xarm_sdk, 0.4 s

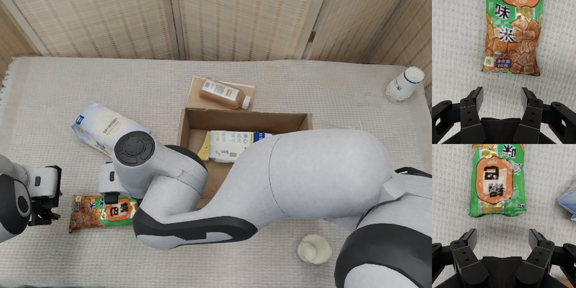R 413 164 69, -2 15 -99, 99 13 0, 71. L 390 402 67, 0 -3 -100, -99 -14 0, 52. Camera 215 -27 876, 41 1 -91, 2 -100 0
right.set_servo_cartesian([413.2, 163.6, 68.8, -180.0, -8.5, 97.3])
right.set_gripper_position(711)
left.set_servo_cartesian([389.5, 401.6, 66.7, 179.8, -1.8, -82.0])
left.set_gripper_position(521)

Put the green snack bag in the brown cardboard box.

right.set_servo_cartesian([401.0, 167.3, 32.3, -180.1, -8.2, 96.3])
right.set_gripper_position(402)
left.set_servo_cartesian([384.2, 400.4, 29.7, 180.1, -1.9, -84.1])
left.set_gripper_position(323)
